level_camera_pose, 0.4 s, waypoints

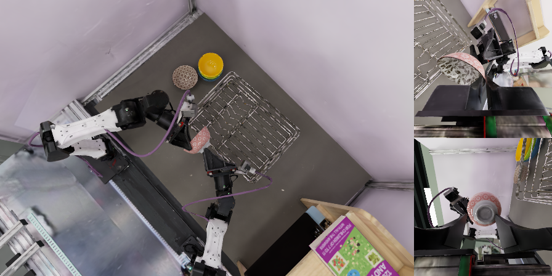R 3 934 103, -16 -11 98, -7 99 10, 75. L -53 897 116, 82 30 -48, -15 -70 -69, 6. Camera 1199, 0 99 16, 100 0 0
R501733276484489598493599510075 L487724279582530452485430431006

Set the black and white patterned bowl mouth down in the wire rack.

R501736277484490598492599508074 L487724279582530452485430431000
